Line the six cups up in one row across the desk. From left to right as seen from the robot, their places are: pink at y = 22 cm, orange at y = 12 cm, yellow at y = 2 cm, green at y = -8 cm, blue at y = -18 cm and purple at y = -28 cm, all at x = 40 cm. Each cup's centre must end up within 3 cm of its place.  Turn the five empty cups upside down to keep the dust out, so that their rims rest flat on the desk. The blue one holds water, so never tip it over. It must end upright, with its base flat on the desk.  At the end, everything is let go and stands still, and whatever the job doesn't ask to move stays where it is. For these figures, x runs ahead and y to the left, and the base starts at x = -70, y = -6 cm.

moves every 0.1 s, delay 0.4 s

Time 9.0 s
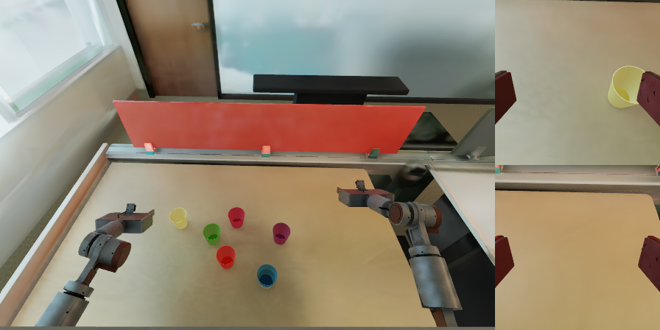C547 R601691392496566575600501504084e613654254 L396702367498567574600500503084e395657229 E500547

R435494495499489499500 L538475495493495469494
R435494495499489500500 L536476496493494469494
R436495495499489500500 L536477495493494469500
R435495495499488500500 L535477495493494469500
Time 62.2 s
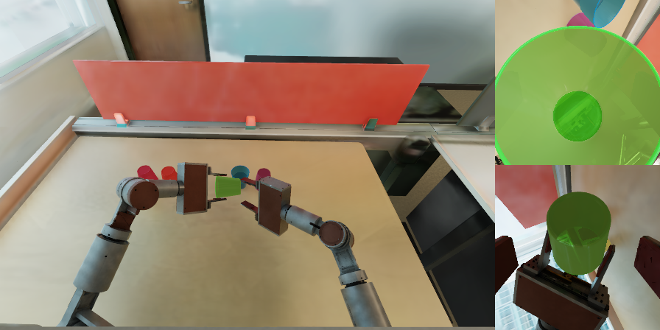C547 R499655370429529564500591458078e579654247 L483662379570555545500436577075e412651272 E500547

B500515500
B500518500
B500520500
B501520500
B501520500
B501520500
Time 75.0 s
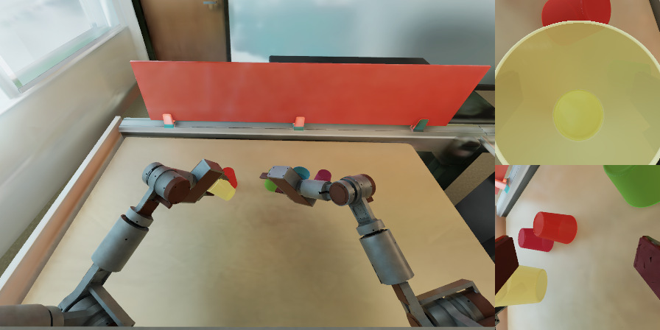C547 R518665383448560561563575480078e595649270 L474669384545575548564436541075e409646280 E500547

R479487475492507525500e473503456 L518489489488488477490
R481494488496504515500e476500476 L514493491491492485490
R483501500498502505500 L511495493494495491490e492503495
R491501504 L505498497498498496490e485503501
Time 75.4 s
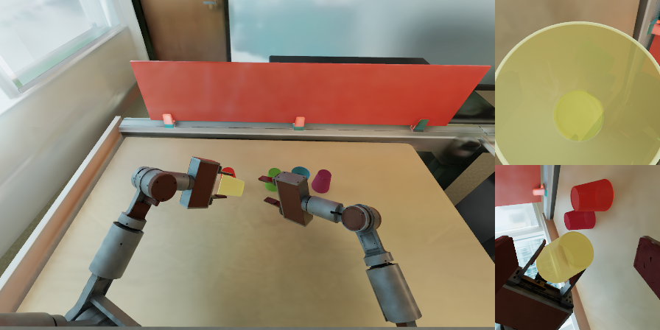C547 R511657370432540562519591463078e590654252 L482664380563563545523430567075e413648275 E500547

R497499501
hold
hold
R496503507
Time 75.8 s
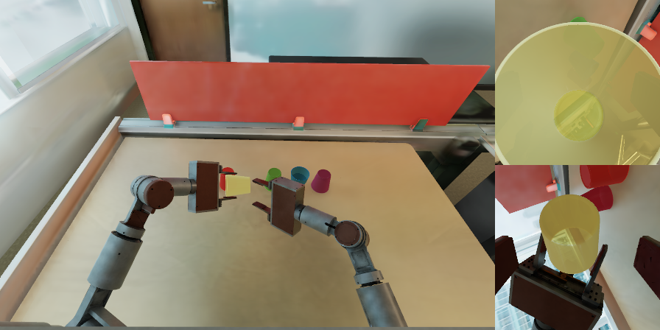C547 R504655366429530564500590457078e582655243 L488660377570555545501435576075e413649270 E500547

R491506514
R487507517 Le480500507
R484507518 Le475500508
R485506515
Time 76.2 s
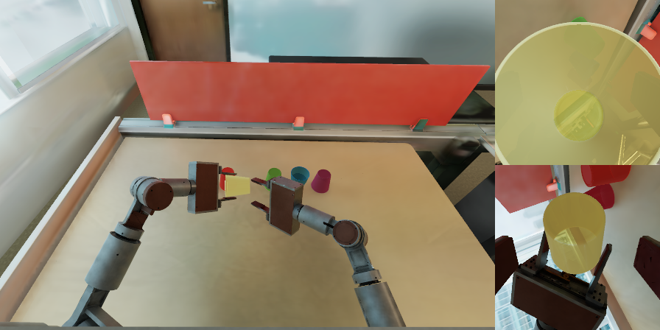C547 R504655367429531564500590457078e581654244 L488660376570555545501435576075e411650270 E500547

R486504512
R490503508e503499511
R494502505e506500509 Le478499508
R499501503501500500460 Le480499508
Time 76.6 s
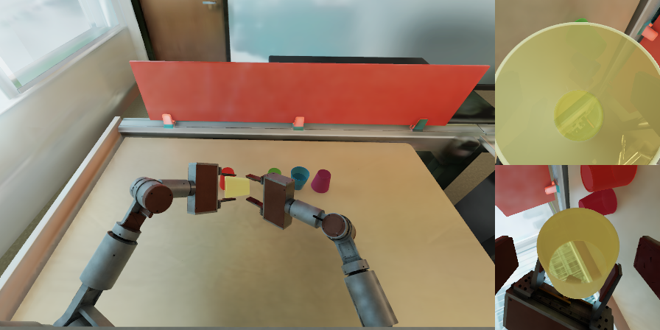C547 R499658374430531564500590457078e578653250 L487661376570555545501435576075e406650271 E500547

R500500501500500500460
R500500500500500500460
R500500500500500500460
R500500500500500500460
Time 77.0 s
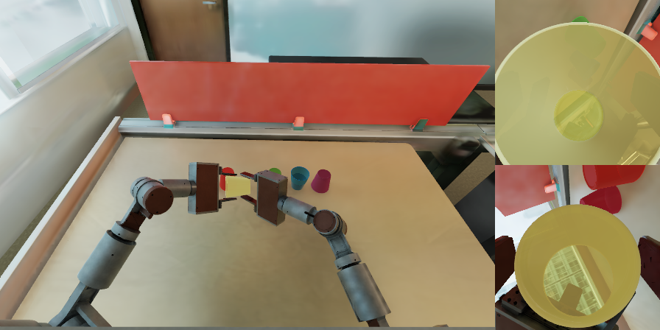C547 R495659377429530564500590457070e578652254 L488661376570555545501436576075e404650272 E500547

L500500499499500500514
L499499499499500500510
L495496496500500500507
L489493493e483501499
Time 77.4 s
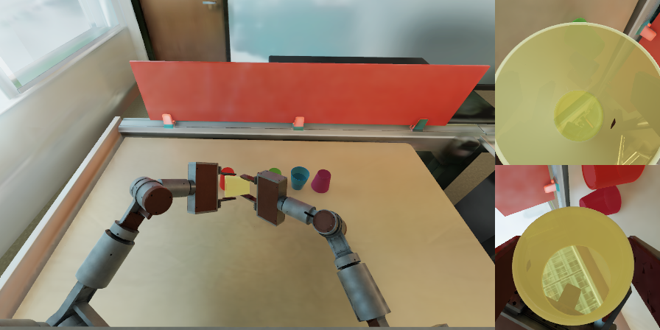C547 R495660377429531564500590457061e578652254 L487661376570555546501435576075e402650273 E500547

R507500500 L480487488504503505500e474499501
R515501500e516503501 L473482485507506510500
R517504509504496491490e522500517 L469489488512510517500
R516507516509491481490 L467497493516514522500
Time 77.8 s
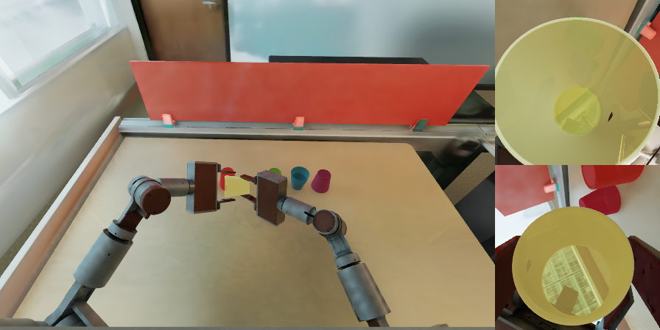C547 R495660377429531564500590457061e579652254 L486659375570555545501435576086e400649273 E500547

R509508524512489474490 L467502497518515524500
R503511527512488471490 L469503499518515525500
R500509528513487470490 L470504500518515525500
R500508527513487470490 L471504500518515525500
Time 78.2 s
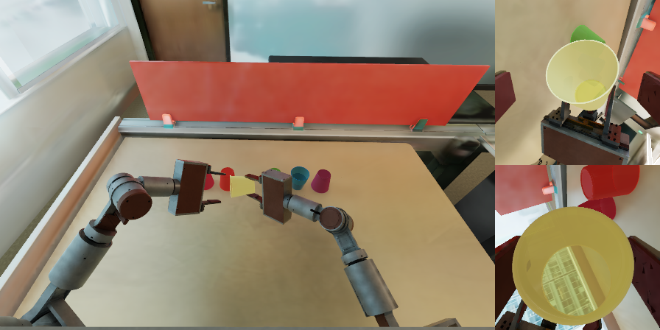C547 R500660379429534562510592461061e584652259 L476654369566561545523428565085e388648275 E500547

R500508526513487470490 L472505500518515525500
R500507526513487470490 L472504500518515524500
R499507526513488470490 L471504500518515524500
R498508526514487470490e486478530 L471505500518515525500
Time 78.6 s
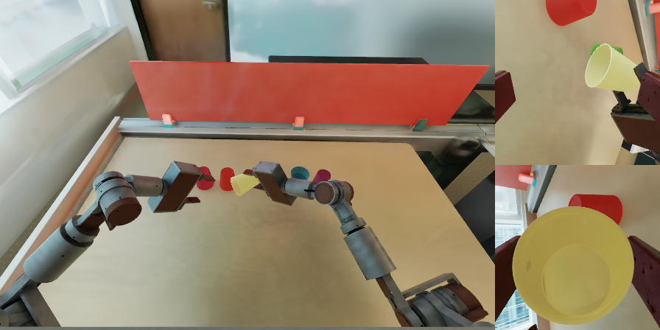C547 R501665389437552558553583484061e589646277 L463656369552570549562429535085e372642281 E500547

R498509526513487471490 L470505501518515525500
R498510527512488471490 L469505501518515524500e477495486
R498512525512488473490 L469505500516513521500e471489488
R497515522511489477490 L471507498513511519500
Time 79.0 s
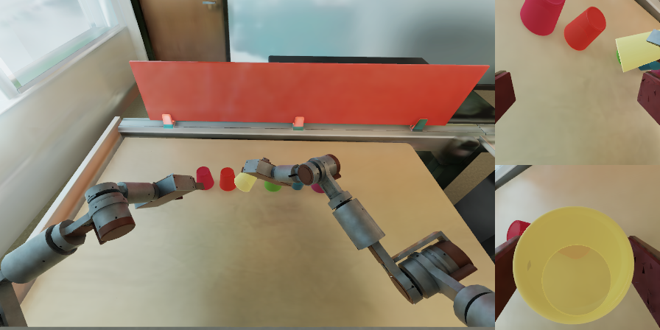C547 R501669400453566559585551511061e588637293 L451658369539572558588452500085e360636283 E500547

R498516512506494487490 L477504500510508514500
R498515503502498495490 L484503500506504508500
R499508501 L492502500503502503500
R500503500 L498501500
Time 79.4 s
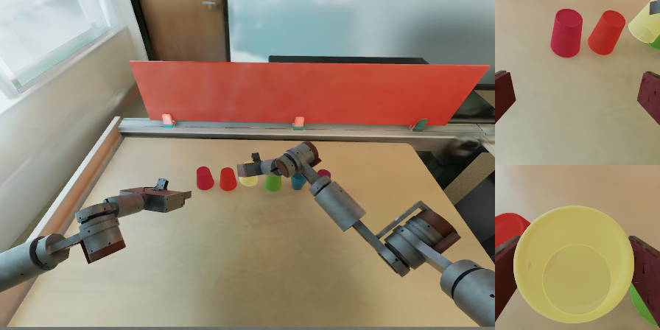C547 R501675411471571564594509533061e581628303 L439660369529567568595487472085e349631280 E500547

Re498503496
hold
hold
hold
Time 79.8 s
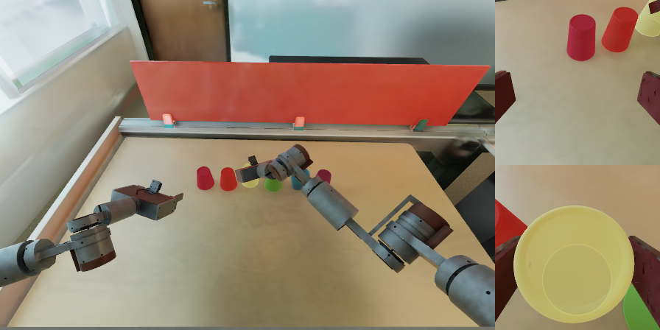C547 R501680413474571565593500536061e578626304 L434660369527564572594499465085e342626279 E500547

hold
R500505500
R500510500
R500511500500500501490
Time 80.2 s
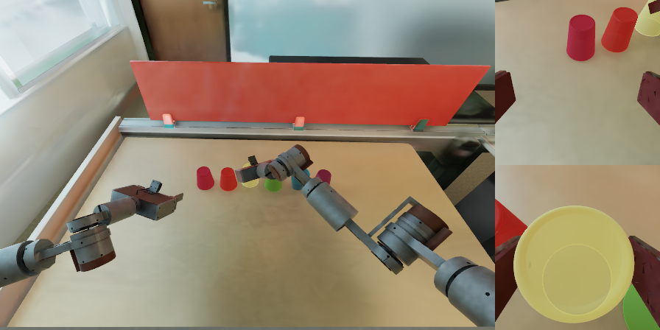C547 R501680413475571565593500537061e577627304 L434660369527564572594499465085e341626279 E500547

R500511499
R500509499
R500507500
R500505500
R500504499
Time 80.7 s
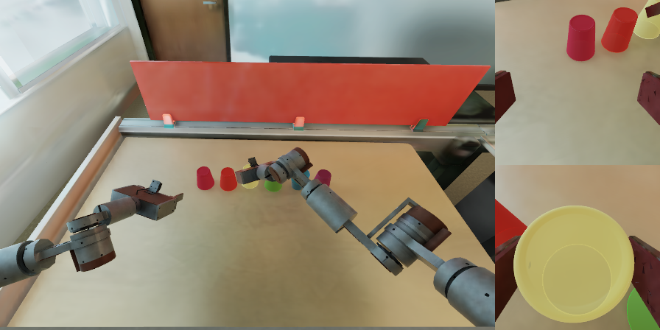C547 R501683413474571566593501536061e577627303 L434660369527564572594500465085e341626279 E500547

R499502499500500500518
R500501500500500500518
R500500500500500500513
hold
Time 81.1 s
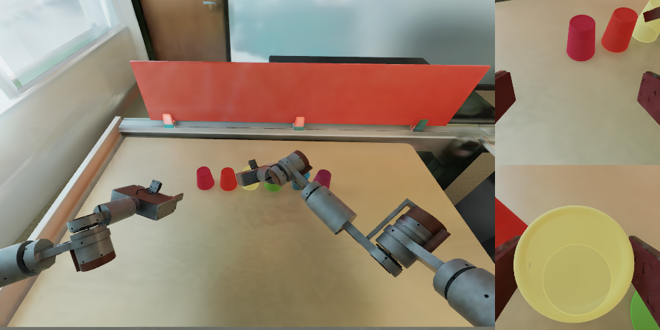C547 R501685413474571566593501536061e576627303 L434660369527564572594499465085e341626279 E500547

hold
hold
R502495495
R504490490
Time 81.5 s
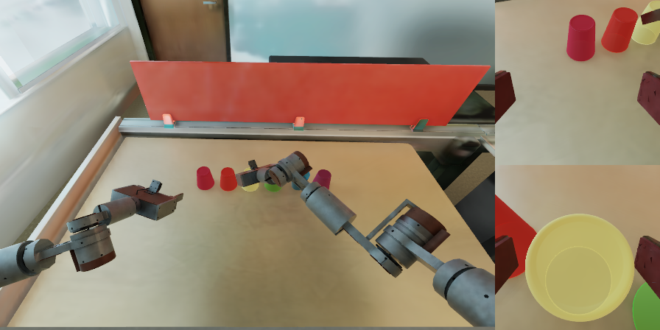C547 R501686413474571566593501536078e576628302 L434660370527564572594499465085e341626279 E500547

R515482481
R525474473501501500500
R545478474
R559484477501501501500
R567487479502501501500e554520472
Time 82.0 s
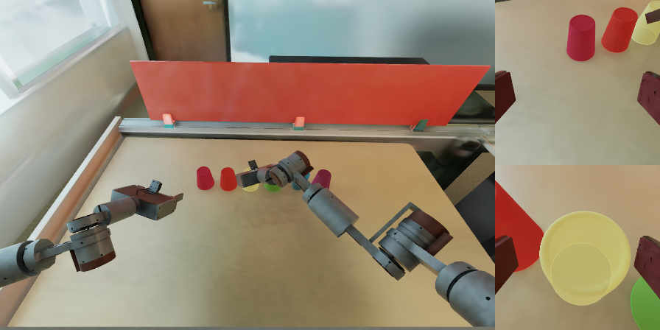C547 R501682409473571566593501537078e580630301 L434660369527564572594499465085e341626279 E500547

R567488479e552517470
R567489480501501500500
R567489481502501500500
R568489481502501501500
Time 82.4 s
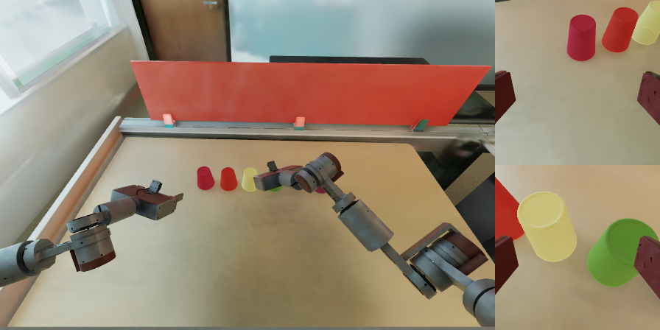C547 R520673399473569567593501536078e599638293 L434660369527564572594499465085e341626279 E500547

R568489481502502501500
R568489481
R566489480501501500500
R561489482e544490466
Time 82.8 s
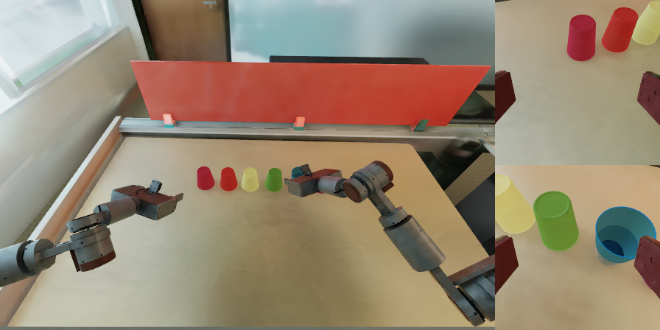C547 R548667390473567569593501535078e621641281 L434660369527564572594499465085e341626279 E500547

R556491484501501500500e539489467
R538494488
R525497493
R510498497
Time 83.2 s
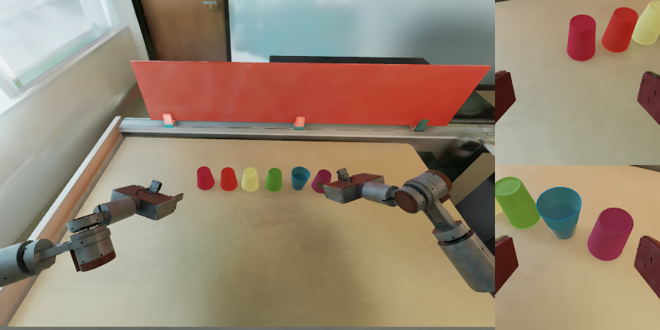C547 R575662382474565571594501534078e643639268 L434660369527564572594499465085e341626279 E500547

R504500499
R500500500
hold
hold
